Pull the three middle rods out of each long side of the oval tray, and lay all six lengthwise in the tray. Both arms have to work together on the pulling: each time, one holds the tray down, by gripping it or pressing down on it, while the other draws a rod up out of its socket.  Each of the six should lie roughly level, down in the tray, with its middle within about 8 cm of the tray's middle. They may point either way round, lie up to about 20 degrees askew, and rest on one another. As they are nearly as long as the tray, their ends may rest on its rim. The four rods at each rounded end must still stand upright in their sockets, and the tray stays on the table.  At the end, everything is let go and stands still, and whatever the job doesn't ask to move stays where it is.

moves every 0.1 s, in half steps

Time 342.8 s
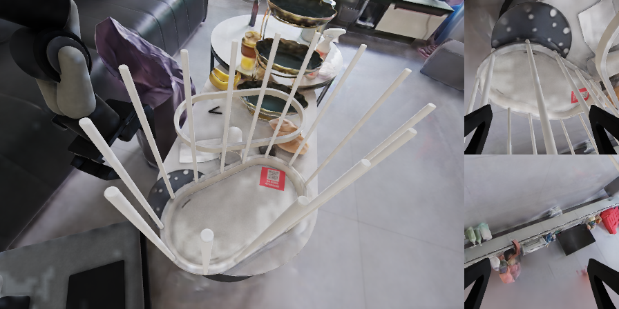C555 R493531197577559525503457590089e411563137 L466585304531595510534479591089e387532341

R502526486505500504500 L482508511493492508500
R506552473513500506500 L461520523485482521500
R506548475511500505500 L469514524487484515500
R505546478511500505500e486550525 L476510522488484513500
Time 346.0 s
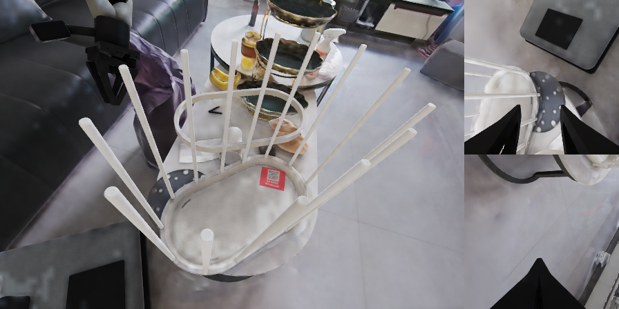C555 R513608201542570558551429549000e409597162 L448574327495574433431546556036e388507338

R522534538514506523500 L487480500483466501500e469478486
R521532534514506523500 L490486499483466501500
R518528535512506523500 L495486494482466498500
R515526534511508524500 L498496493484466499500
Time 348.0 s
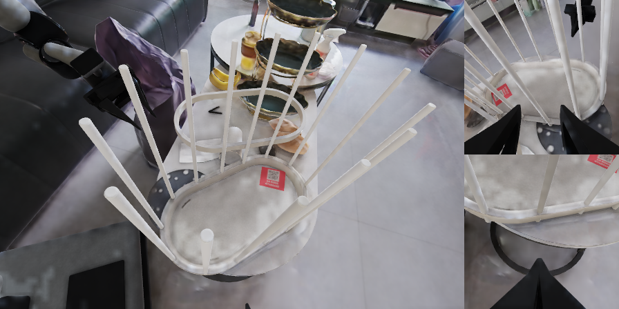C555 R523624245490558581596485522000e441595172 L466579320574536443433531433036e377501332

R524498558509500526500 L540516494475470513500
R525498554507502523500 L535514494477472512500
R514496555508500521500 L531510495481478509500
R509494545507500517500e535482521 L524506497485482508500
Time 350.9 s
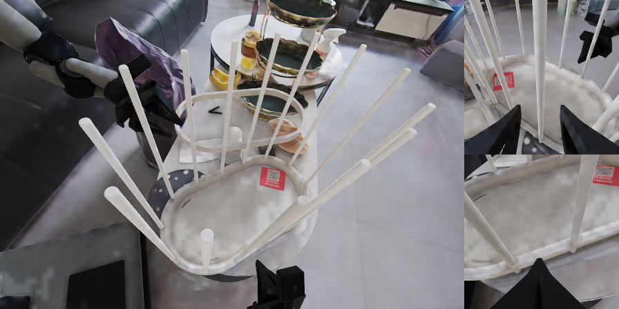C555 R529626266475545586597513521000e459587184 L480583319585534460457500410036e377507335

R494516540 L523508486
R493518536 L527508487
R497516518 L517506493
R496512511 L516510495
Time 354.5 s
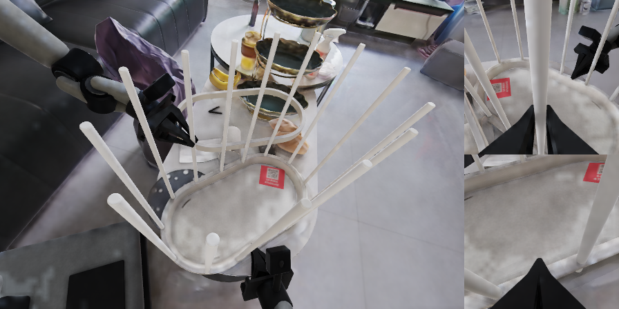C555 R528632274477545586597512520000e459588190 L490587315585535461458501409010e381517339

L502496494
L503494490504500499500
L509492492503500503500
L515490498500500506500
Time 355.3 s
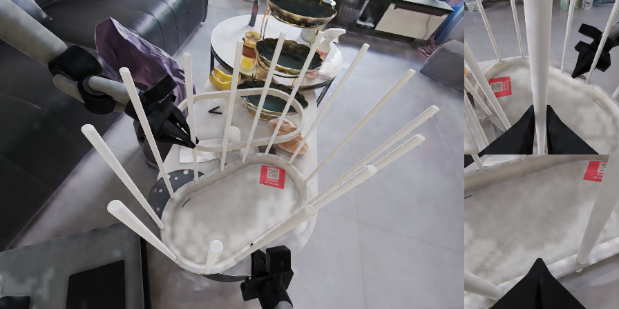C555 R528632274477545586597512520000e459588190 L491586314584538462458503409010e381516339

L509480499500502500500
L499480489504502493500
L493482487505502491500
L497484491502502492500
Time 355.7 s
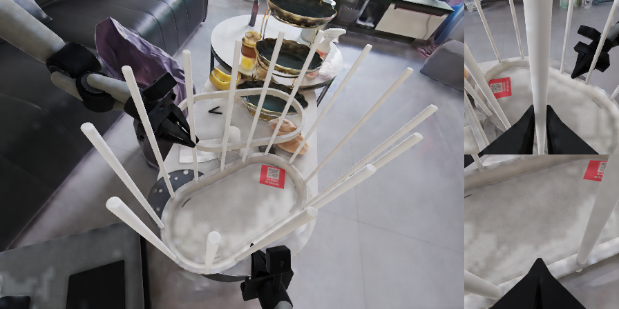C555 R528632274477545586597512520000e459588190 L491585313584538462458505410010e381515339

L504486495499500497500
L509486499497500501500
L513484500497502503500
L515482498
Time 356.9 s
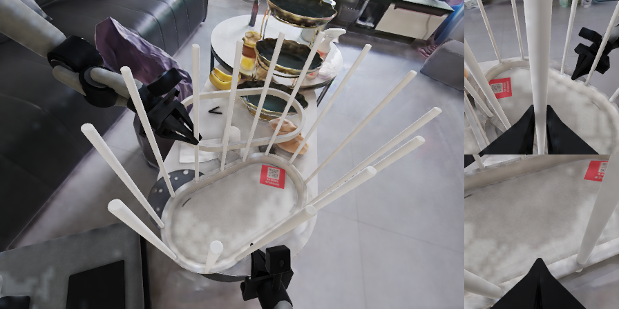C555 R528632275477545586597512520000e459588190 L493583314584539462457503410010e381514338

L503496499
hold
hold
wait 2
L492498498503500499500
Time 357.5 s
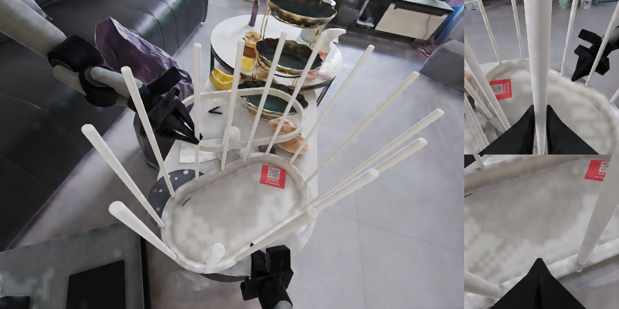C555 R528632275477545586597512520000e459588190 L493582314584539462457503410010e381514338

R497502501 L486498498506500494500
L489496495506500495500
L494506500503498505500
L501510509501496511500
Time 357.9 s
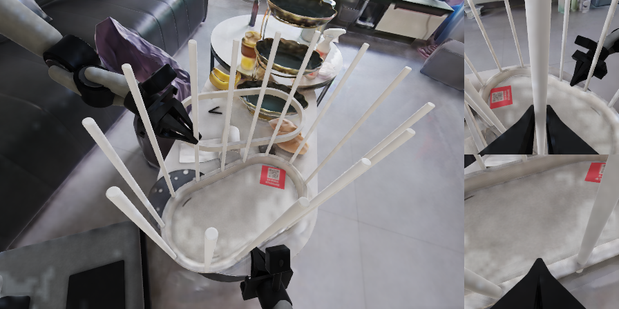C555 R528632275477545586597512520000e459588190 L493580312585537462457506410010e380513338

L507506511500496513500
L504502508501498509500
L497502497
L487506494503500503500
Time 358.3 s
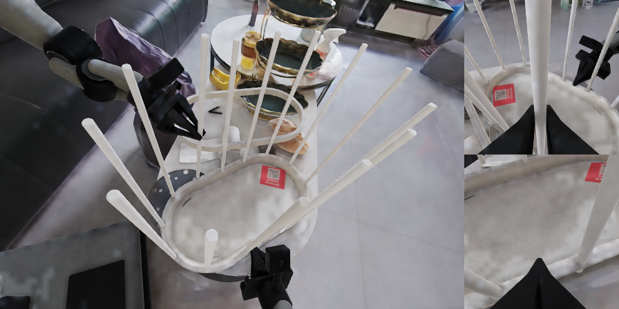C555 R528632275477545586597512520000e459588190 L494578313584539462457505410010e380512338

L482504490506500500500
L485498500
L491498508
L495502509
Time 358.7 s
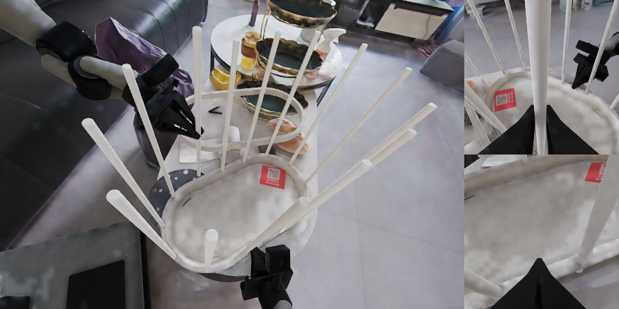C555 R528632275477545586597512520000e459588190 L494575311585538463457509410010e379511337

L494502506498498506500
L492504506498498506500
L492502506500498506500
L492502506500498506500
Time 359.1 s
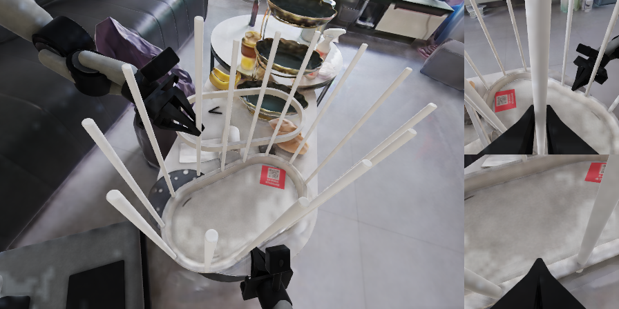C555 R528632275477545586597512520000e459588190 L494573312585538463457507410010e379509337

L492502506500500506500
L492504506500500506500
L492508506
L492512506
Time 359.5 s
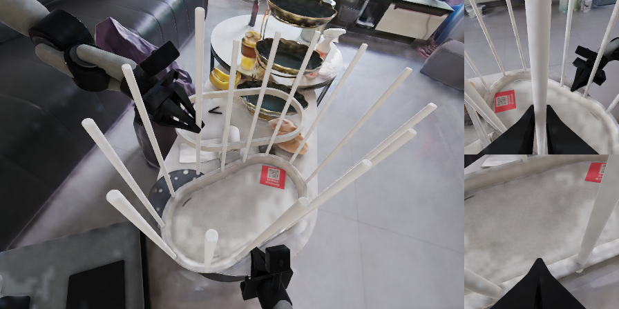C555 R528632275477545586597512520000e459588190 L494571312584538462457506410010e378508336

L491514503
L491514503
L491514503
L493512502
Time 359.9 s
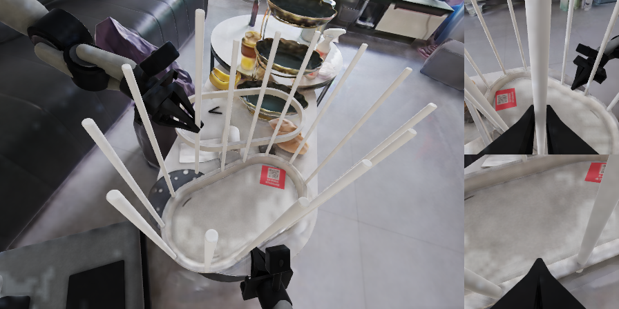C555 R528632275477545586597512520000e459588190 L493572312584539463457506410010e378508336

L496508501
L497506501
L498504499
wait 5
R502480494 L521492507503508497490
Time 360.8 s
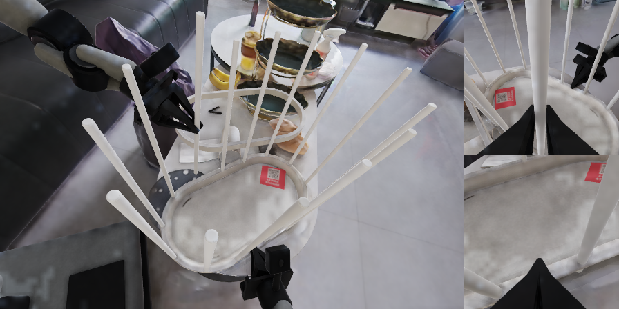C555 R528632275477545586597513520000e459588190 L493573312583540462456506410010e379509336

R505456489 L542484513506518494490
R510430482 L554482500512524489491
R514408483504498495500 L553488479512526489491
R514420494506498494500 L536494473505518491491
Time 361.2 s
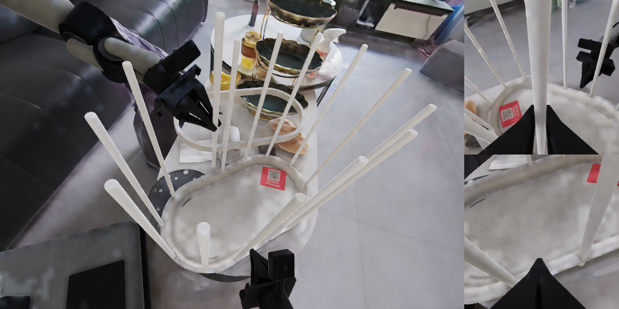C555 R527626271476547585597515519000e458588185 L502570312579538452444516419010e383515339

R521424481506498494500 L529500469509516490491
R521420467506498495500 L528508458516520490491
R520424471506498495500 L523506459511518491491
R505422476511504493519 L518506464511516491491
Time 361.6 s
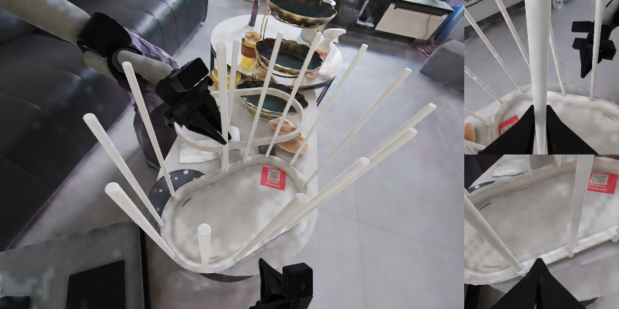C555 R529617264477547585597515518002e458587179 L506571305575539447436527428010e387522341

R493412477514508490519 L515512465516516490491
R492412472514510488514e474502454 L514512462516516490491
R488420477512512489519e475504461 L513516466516518490491
R479414487512512489518 L513518471516518490491
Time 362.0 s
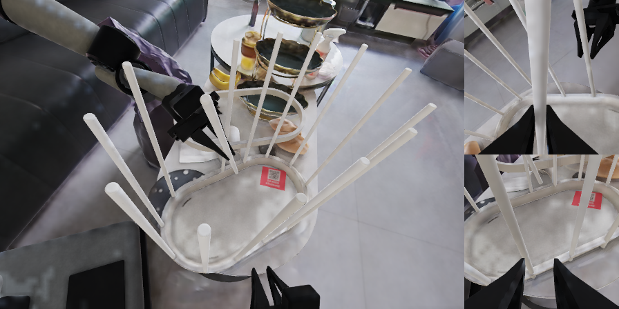C555 R526606259485543589599510512026e453588172 L508574299572541444430538439010e390528342

R479412493514510490509 L513518477516516490491
R477412505514508490500 L512520481516518490491
R477412514512512487500 L516520484516518490491
R473410519514510488500 L514520488516516490491
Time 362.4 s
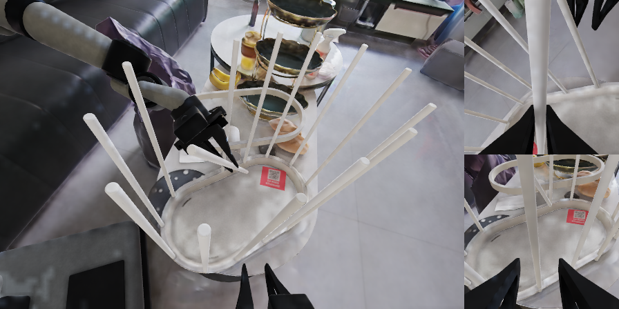C555 R521591259497538593600504502035e446591169 L511580296567545441426550455010e394535342

R486438510511504491500 L516526490520520490491
R498464506506500494500 L520534496525524487491
R503472503504500495500 L520542504525524487491
R503470503504500495500 L513544504523524486491
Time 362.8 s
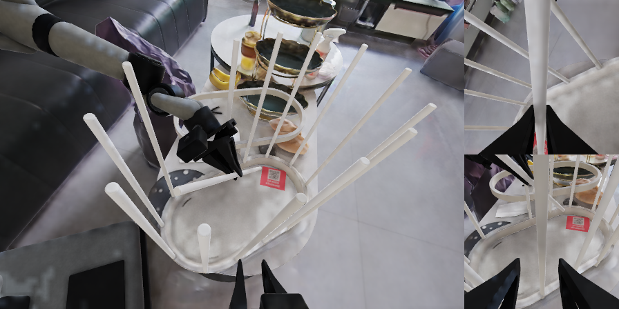C555 R519589260498536593600503500035e445592170 L514588296561551439425563478010e398542341

R503470503506498494500 L507544511526522485491
R503468505506498494500 L503546511526522485491
R501476504e511490491 L497550510527522487491
R499484504e510488488 L496552507527522487491
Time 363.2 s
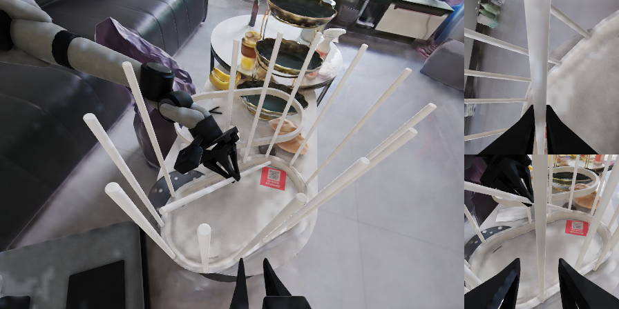C555 R520586260499534594600502500035e445592169 L513598300557558441430572503010e401548340

R502492501 L496554501528522486491e509542490
L497556501528520486491e508544488
L497564495527518487491
L502566494527518487491
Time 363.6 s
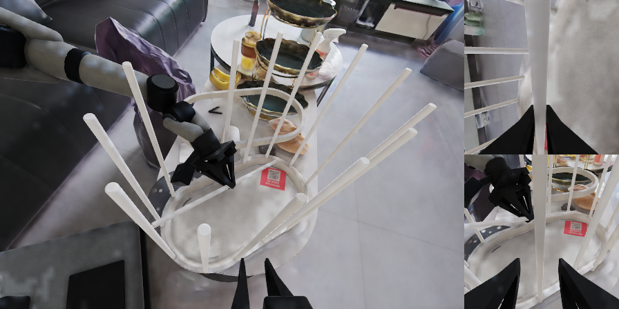C555 R520586260499534594600501501035e446591169 L512611301554566448439574529010e403555338

L505568491527518487491
L509566490527516487491
L508540488516510490491
L510532488511508493491e507534483
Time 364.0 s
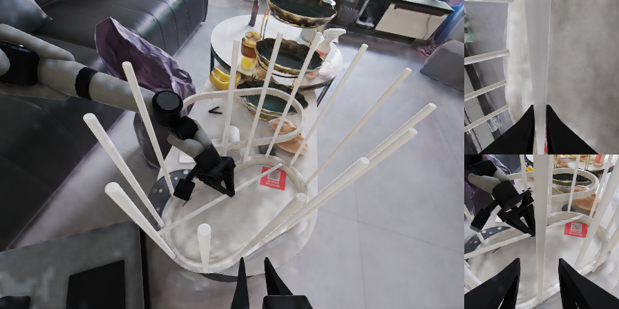C555 R519585260499534594600501501035e446591168 L514622301555571455448571547010e405562335

Re505490489 L511536493513508493491e510534482
Re506490487 L507542492512506495491
R503504497 L506530494510506495491
R503502499 L510520495508506494491
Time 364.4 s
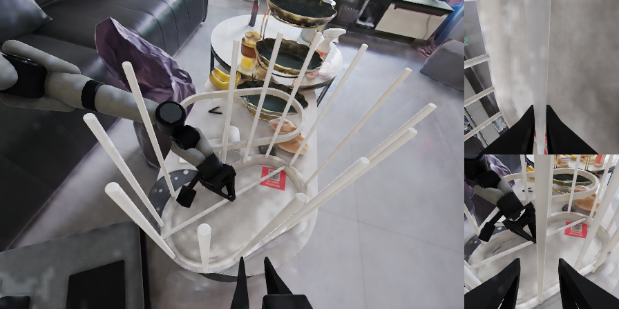C555 R519585260499534594600501501035e447590167 L515629302556573461452567556010e407566333

L508518494506504495491
L505514491503504497491
L505512491
L504512493503504499491
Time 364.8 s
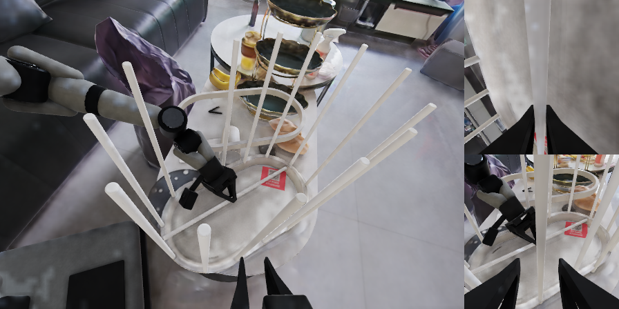C555 R519585260499534594600501501035e447590167 L516632303557574463454566559010e408568332

L504512493503504497491
L505510491503504497491
Re504490489 L502510492
Re504490489 L502506492500502500514
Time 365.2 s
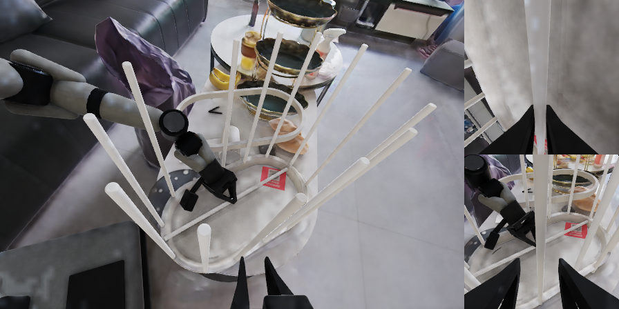C555 R520585261499533594600501501035e447589166 L517634302557574464455565562010e408569331

L502502492498502499514
L502500492498502499511
L500500492
L502498494
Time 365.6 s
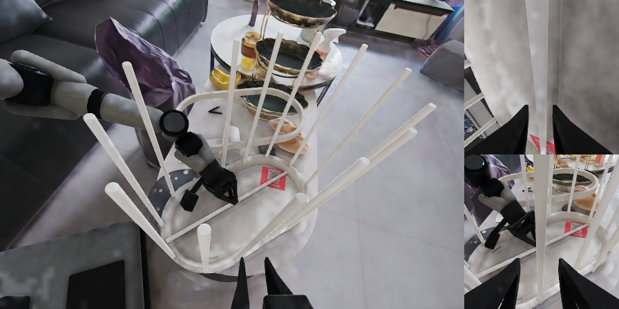C555 R520585260499534594600501501035e447589166 L517634302557574464455565562022e409569331

L502500494
L502500494
hold
hold
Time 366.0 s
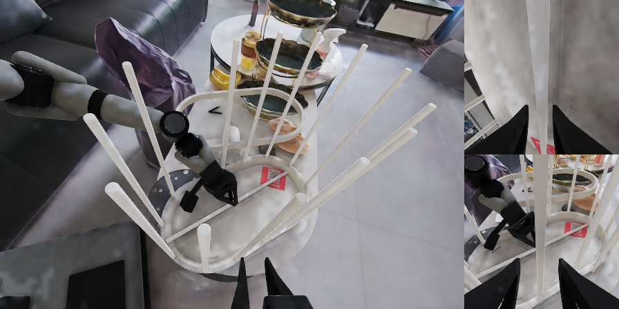C555 R520585260499534594600501501035e447589166 L517635302556574463456565562022e408569331

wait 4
R500502506 L486486506
R500506513 L474472511
R502506515 L474452515501498509500
R503506516 L480446517504494520500
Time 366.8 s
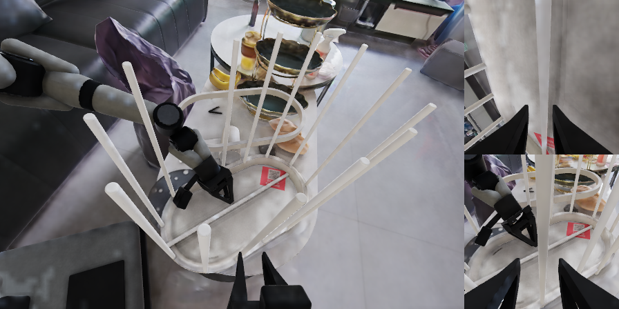C555 R519587263498534594600502502035e448588166 L512628301553576462453564561022e406565333

R503504516 L512452489506496521486
R503504516 L542464465505496516486
R505504512 L540484458500496513494e543518478
R503502509e509494499 L531510455500496515494e543528469
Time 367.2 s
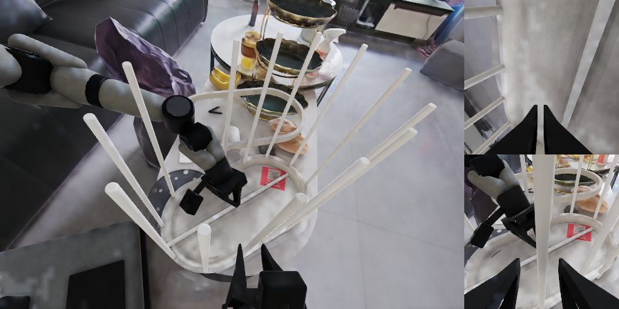C555 R519587266498534594600502501035e449589168 L518623295544582465445556562003e413564332

R503502509e507492498 L528538456500496521494
R500502506 L523528467500496515500
R501502504 L515524479500498506500
R501502504 L506536495
